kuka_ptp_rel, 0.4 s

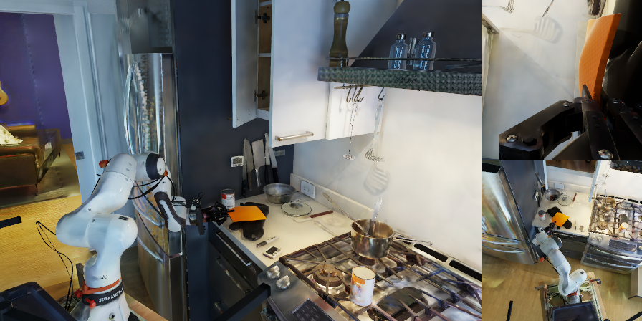R joints 30 55 -9 -95 -102 98 62, 730 35 81, 63 -77 10, 7 -7 -99, 7. Camera -476 -932 842, 76 58 -30, 60 -80 0

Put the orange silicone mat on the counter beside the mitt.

PTP_REL {A1 -0.11, A2 1.38, A3 0.15, A4 0.95, A5 0.07, A6 -0.15, A7 0.42}
GRIP(0.1)
